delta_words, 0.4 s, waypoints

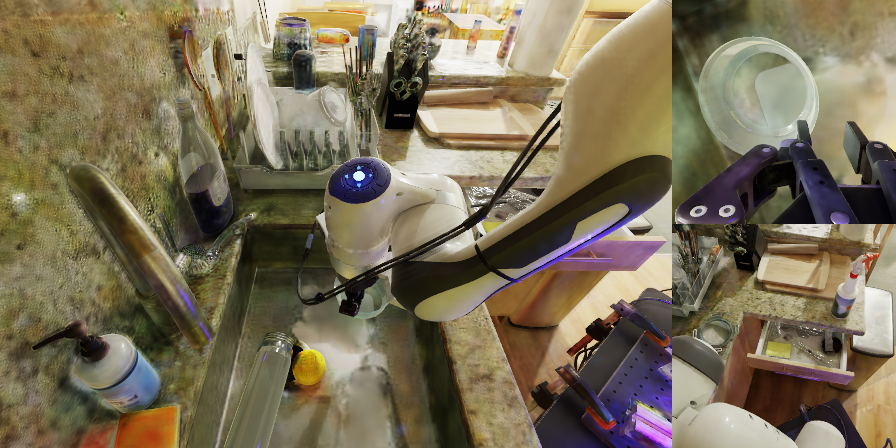R 56 543 372, 7 97 21, -31 23 -93, 31. Camera 665, 2 68 73, 100 -3 0

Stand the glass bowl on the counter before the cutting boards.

R right 4 down 82 away 19 tipaway 0 open 1
